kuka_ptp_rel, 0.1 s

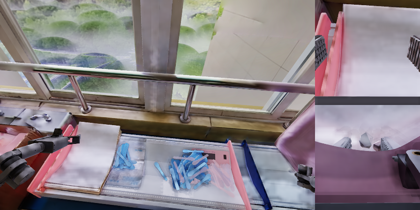R joints -83 67 69 -30 -31 31 -52, 437 -897 -69, 36 -75 -56, 90 44 -1, 32. L joints 94 90 -74 -112 12 60 -38, 481 438 162, 72 0 -69, 0 -100 -1, 81. Torso joints 206. Base. Camera 58 4 809, 72 1 -69, 4 -100 3

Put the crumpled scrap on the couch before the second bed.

R: PTP_REL {A1 -0.17, A2 -0.02, A3 0.06, A4 -0.02, A5 -2.25, A6 -1.48, A7 1.58}
R: GRIP(33.6)
